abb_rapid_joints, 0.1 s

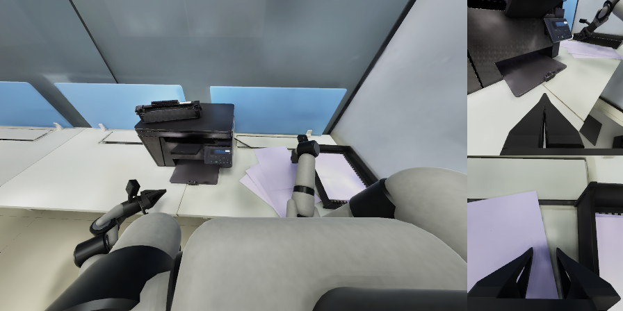R joints 6 -10 12 -118 -55 72 -50, 561 -288 30, 58 -4 -82, -5 -100 1, 40. L joints 47 23 54 -122 28 2 -82, 336 352 67, 70 -67 -26, -69 -72 1, 0. Torso joints 582. Base. Camera 61 60 564, 70 0 -71, 0 -100 0
T_ROB_R: MoveAbsJ [5.6,-10.1,11.6,-118.1,-55.1,71.9,-50.3], vmax, fine, tool0;
T_ROB_R: g_MoveTo 40.5;
T_ROB_L: MoveAbsJ [46.7,23.0,54.1,-122.0,28.0,2.4,-82.3], vmax, fine, tool0;
T_ROB_L: g_MoveTo 0.0;
Set_torso [582.5];
Set_base [0.0,0.0,0.0];

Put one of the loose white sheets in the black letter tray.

T_ROB_R: MoveAbsJ [5.6,-10.8,12.1,-117.3,-54.7,70.7,-49.5], vmax, fine, tool0;
T_ROB_R: g_MoveTo 41.5;
Set_base [-0.1,0.1,0.0];
